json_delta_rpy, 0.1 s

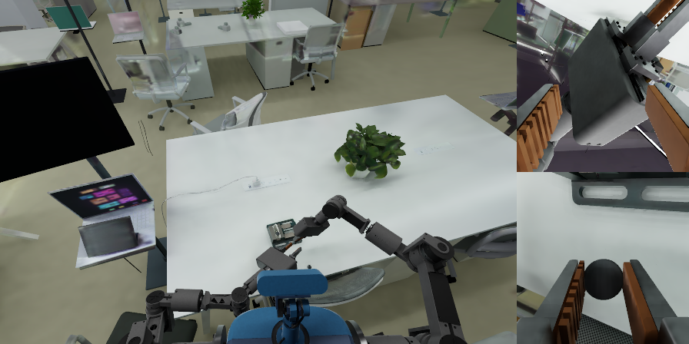R 449 -113 118, -7 46 -89, 24 -85 -46, 18. L 368 -78 208, 64 -74 -17, 63 65 -43, 43. Camera -41 78 1137, 67 -2 -75, -3 -100 0

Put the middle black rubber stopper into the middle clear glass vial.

{"right": {"position": {"x": 10.8, "y": 2.2, "z": -9.5}, "rotation": {"roll": -2.4, "pitch": -3.8, "yaw": 0.8}, "grip": 0.17}, "left": {"grip": 0.62}}
